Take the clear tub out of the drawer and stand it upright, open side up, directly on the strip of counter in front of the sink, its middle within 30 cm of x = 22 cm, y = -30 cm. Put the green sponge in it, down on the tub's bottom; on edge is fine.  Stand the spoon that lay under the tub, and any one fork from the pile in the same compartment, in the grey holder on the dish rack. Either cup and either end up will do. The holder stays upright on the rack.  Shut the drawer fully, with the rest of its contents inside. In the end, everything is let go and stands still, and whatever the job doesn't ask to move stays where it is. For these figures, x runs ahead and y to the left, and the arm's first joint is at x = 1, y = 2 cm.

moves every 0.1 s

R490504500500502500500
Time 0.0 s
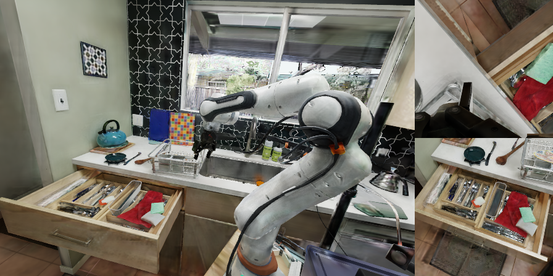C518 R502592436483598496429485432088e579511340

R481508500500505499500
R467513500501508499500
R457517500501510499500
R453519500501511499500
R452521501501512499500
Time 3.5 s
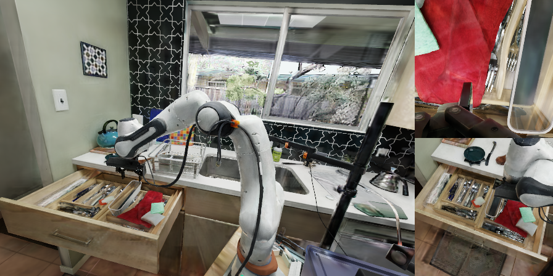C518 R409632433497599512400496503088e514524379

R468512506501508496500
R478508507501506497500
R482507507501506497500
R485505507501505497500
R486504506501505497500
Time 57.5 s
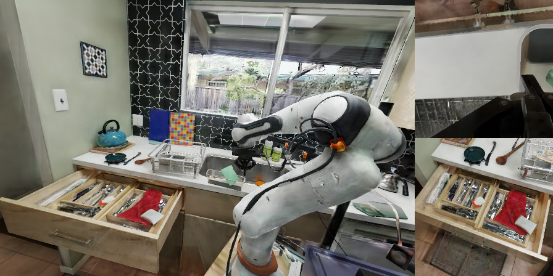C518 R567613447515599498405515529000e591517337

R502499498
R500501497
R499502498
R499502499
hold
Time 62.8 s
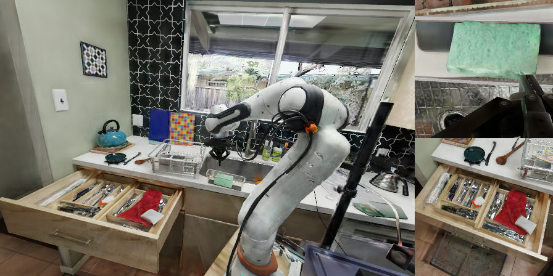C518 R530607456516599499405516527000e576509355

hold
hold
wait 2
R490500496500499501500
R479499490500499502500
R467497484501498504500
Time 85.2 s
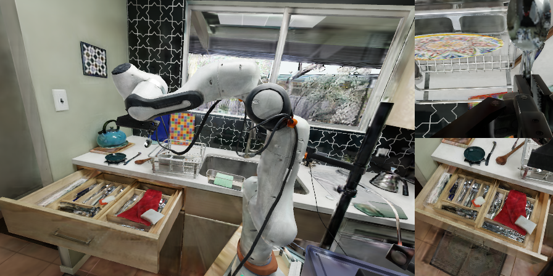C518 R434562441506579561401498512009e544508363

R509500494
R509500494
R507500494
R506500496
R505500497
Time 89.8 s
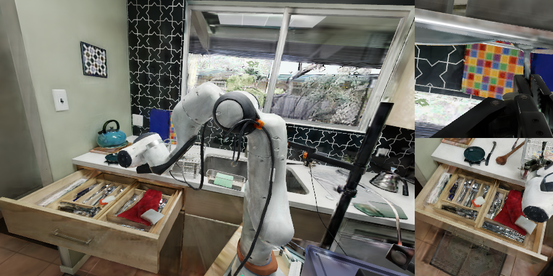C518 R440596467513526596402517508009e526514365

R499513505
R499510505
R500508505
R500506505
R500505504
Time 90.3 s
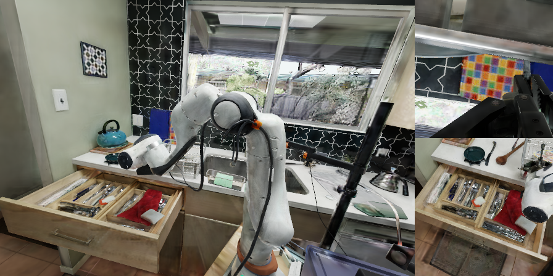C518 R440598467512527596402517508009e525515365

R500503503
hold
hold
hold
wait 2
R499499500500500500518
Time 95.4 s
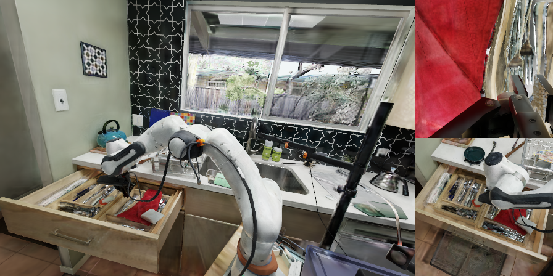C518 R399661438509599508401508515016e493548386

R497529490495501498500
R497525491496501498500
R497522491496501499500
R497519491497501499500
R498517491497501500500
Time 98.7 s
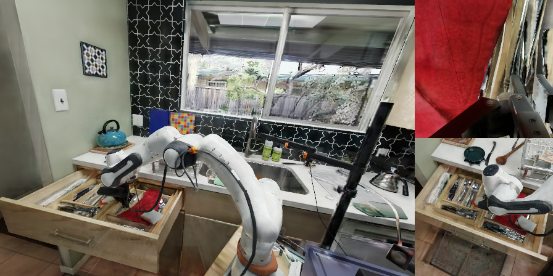C518 R399678435511599503402511515016e489559388

R501505501
R501505501
R501504501
R501503501
R501503501
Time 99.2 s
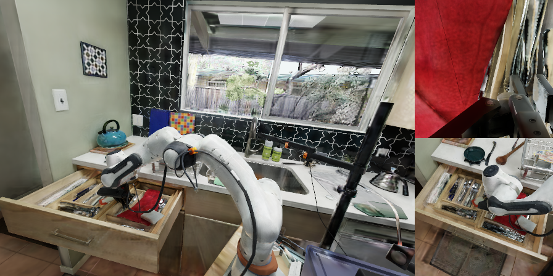C518 R399678435511599503402511515016e489559387

R501502501
R501502501
R501502501
R501502501
R501502501
R501502500
R501501500
R501500500
R501500500500500500484
R501500499500500500484
R501500499500500500488
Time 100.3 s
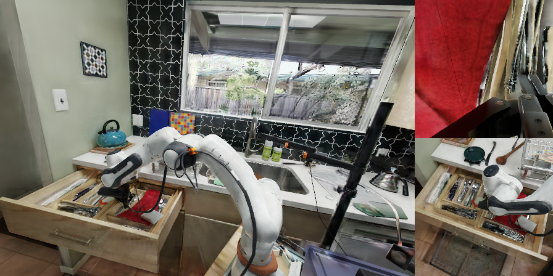C518 R399679436511599504402510515002e489559387

R501500498
R502499497
R502499497
R502499498
R502499498
R502499498
R502499498
R502499498
R501491498
R500483498
R499469499
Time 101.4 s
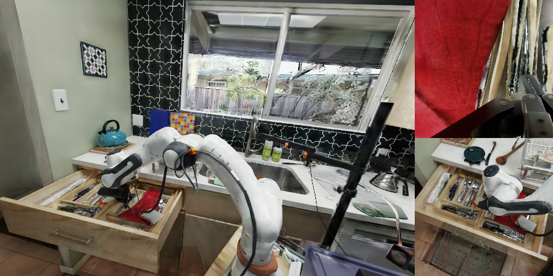C518 R399678436511599504402510515000e489559387

R499454499
R499441500
R500433499
R502446499
R503463498
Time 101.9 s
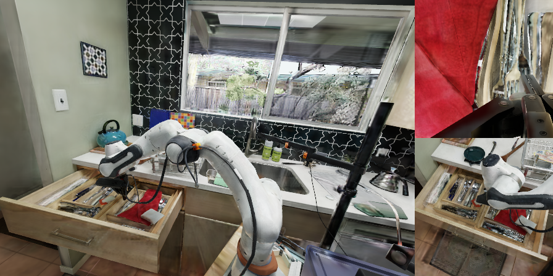C518 R397664437510599504402509516000e491553386

R504479497
R504488497
R504490497
R503489498
R501489499
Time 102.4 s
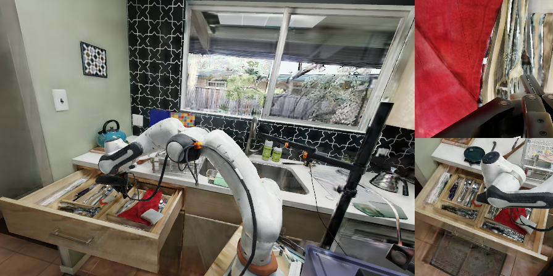C518 R398661436511599504402511515000e492551386

R500492500
R500495500
hold
R500502500
R500503500
R500503500
R500502501
R499502501
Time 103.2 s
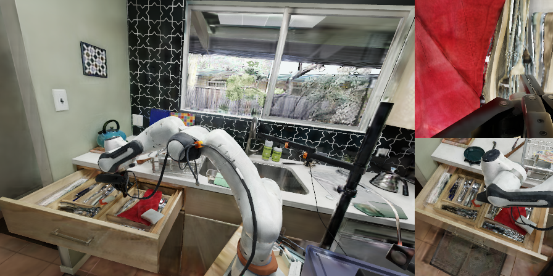C518 R398659436512599503402511515000e492550386

R499501501
R498501501
R498501501
R498501501
R498501501
R498501501
R498501501
R498501501
R498501501
R498501501
R500506507500500500514
R501511514500500500507
R503519523500500500516
R502522529500501501507
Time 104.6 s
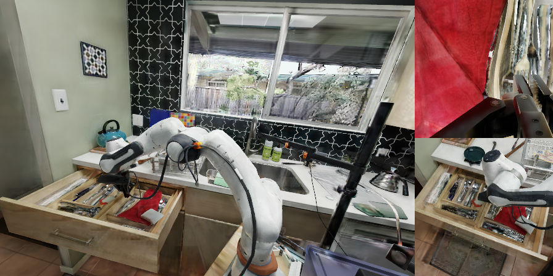C518 R400661438513599504402512515010e492551386

R500520527500501501509
R499519524500500502507
R497517519500500502507
R496515515500500502505
R495512512
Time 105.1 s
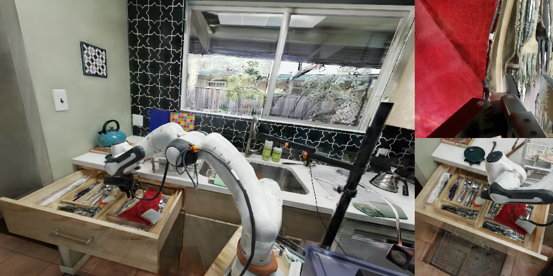C518 R402669446513599504402512516026e491557390

R495511508
R495510506
R496510505
R496510504
R497510504
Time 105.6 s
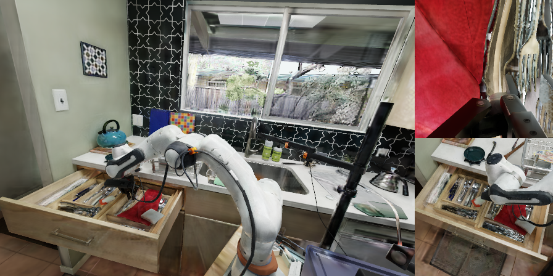C518 R402672447513599504402512516026e490560390

R497509504
R496507504
R496504504
R496502504
R496501504
R497501504
R497501504
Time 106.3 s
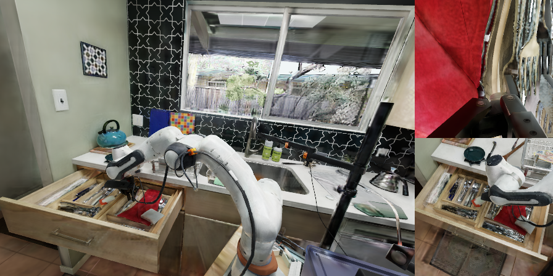C518 R401674447512599504402512516026e489561391

R497501504
R498501502
R498501501
hold
R499500498
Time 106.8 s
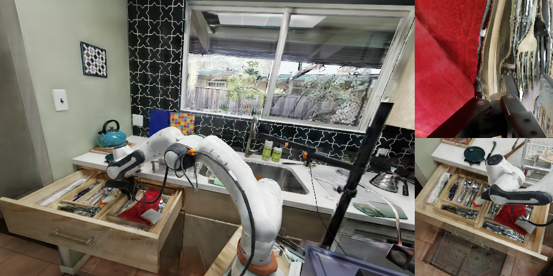C518 R401675449512599504402511516026e489562391

R499500498
hold
hold
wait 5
R501504501
R501508502
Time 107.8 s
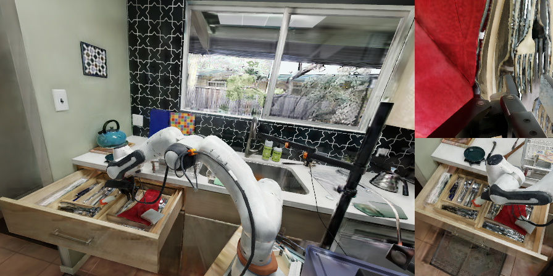C518 R401675448511599504402511516026e489562391

R501508502
R500509502
R500510502
R501511501
R502512501
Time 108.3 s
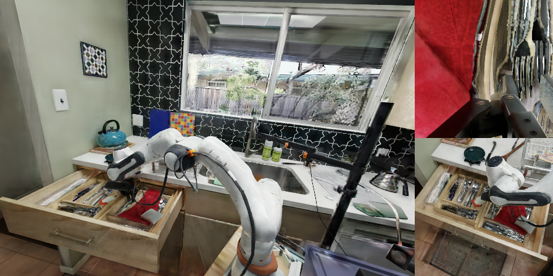C518 R400677448511599504402510516026e489563392

R503513500
R504513501
R504513501
R503512501
R503508502
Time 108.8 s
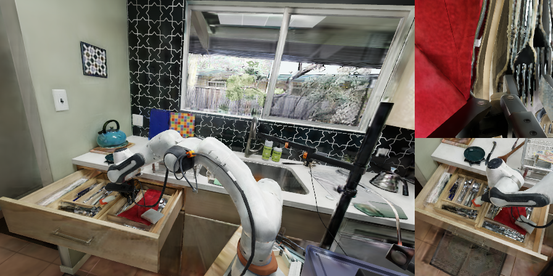C518 R400680448511599504402510516026e489564392

R503504501
R503504501
R503504501
R503504501
R503504501
R503502502500500501500
R503500502501500504500
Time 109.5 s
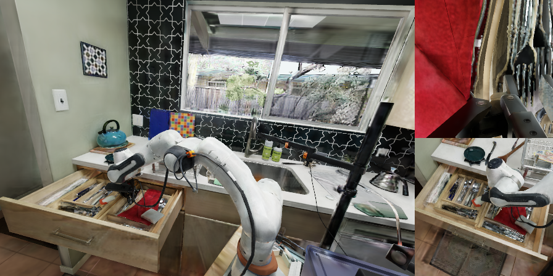C518 R400680448511599504402510516026e489564392

R503501502501499505500
R503501501501499505500
R503503499500499504500
R503504496
R503504494
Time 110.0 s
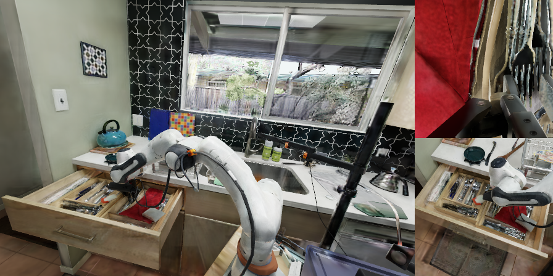C518 R400680451507600505401506515026e490563393

R503504491
R502504490
R502504489
R502503489
R502503489
R502504489
R502503489
R503502492
R503500495
R504500495
R504499497499500501495
R504498499499500501495
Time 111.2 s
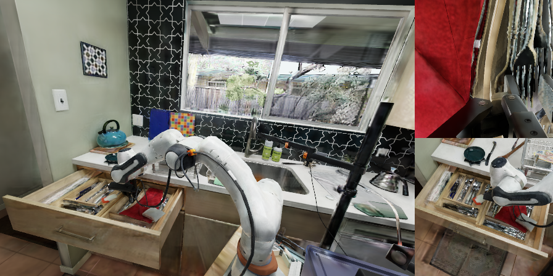C518 R401680452506600505401506515022e490563393

R503497500
R504498500
R503500499
R502502499
R502501498
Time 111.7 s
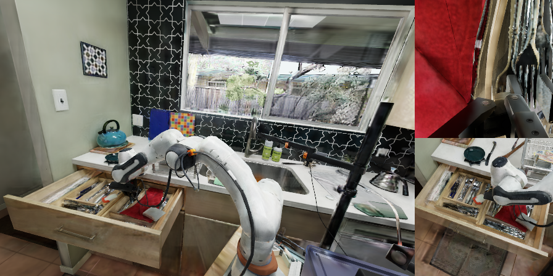C518 R401680452506600505401505515021e490563394

R502501497
R502501497
R502501497
R502501497
R502501497
R502501497
R502501497
R502501496
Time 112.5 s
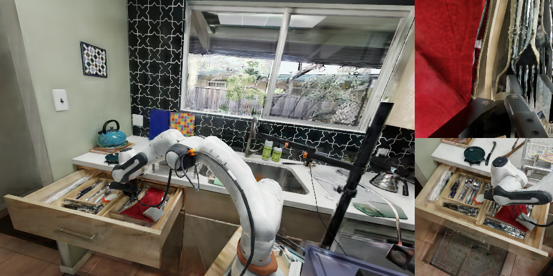C518 R401680453506600504401505515021e490563394

R502501496500500500479
R502501496500500500479
R502501496500500500482
R502501496500500500483
R502501496500500500483
R502501496
R502501496
R502501496
R502501496
R501493496
R501485496
R500470496
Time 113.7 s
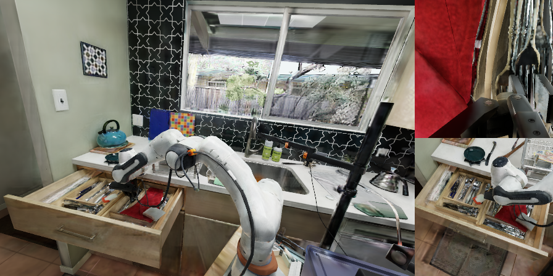C518 R401680453505600505401505515017e490562394

R500456495
R500442494
R502434493
R505446492
R506462491499500497490
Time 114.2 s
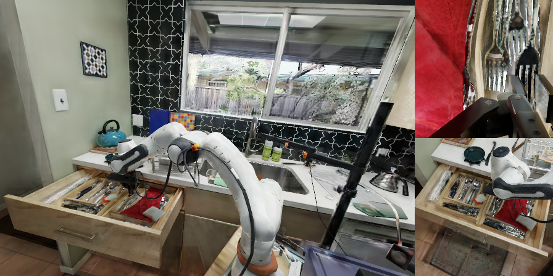C518 R399666453503600506401502515017e492557392

R507478490498500497490
R507488491499500497490
R506490492
R505489493
R504488494
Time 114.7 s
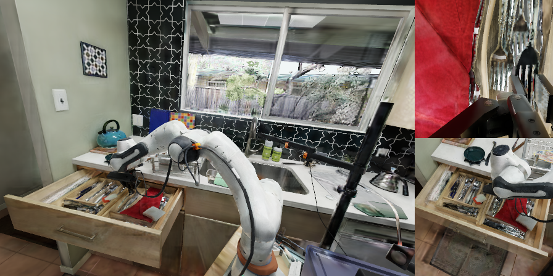C518 R400665452505600505401504515017e493555392

R504489496
R503492499
R503497501
R502501502
R501503501
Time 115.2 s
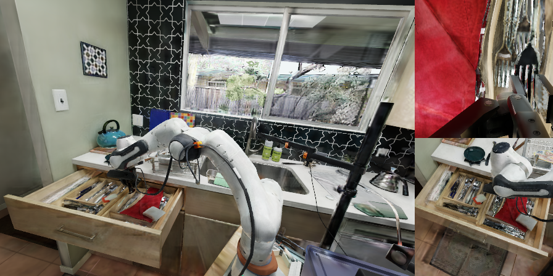C518 R401661451506600504401505515017e494552391

R499503501
R497502501
R497501501
R497501501
R497501501
R497501502
R497501502
R497501502
R497501502
R497501502
R497501502
R497501502
R498501501
R498502501
R499502501
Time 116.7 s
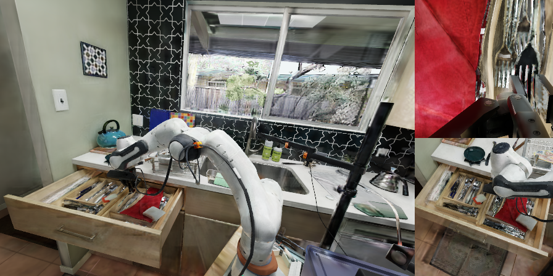C518 R401662451506600505401505515017e493553391

R499502501
hold
hold
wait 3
R502488498502500500490
R503478496505500499490
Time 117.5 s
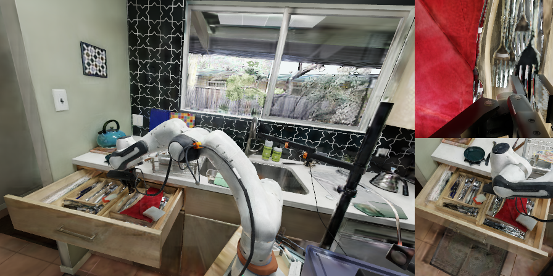C518 R400662451506600505401505515017e493553391

R506457492511499498490
R510438488516499497490
R516424484520499496490
R522417481521499496490
R530416483522499496490
